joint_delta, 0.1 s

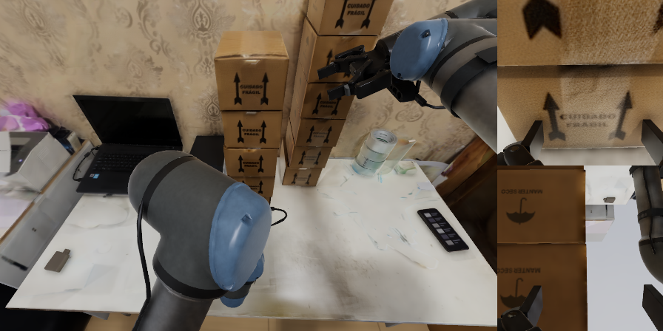R joints -85 -86 -89 -88 154 97, 461 -159 535, -2 90 -44, -100 -3 0, 88. L joints -123 -134 -132 51 119 -19, 472 -13 43, 87 1 -50, 1 -100 0, 87. Camera 22 -21 745, 69 2 -72, 4 -100 0

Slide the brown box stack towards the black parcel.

L509498511492493506499
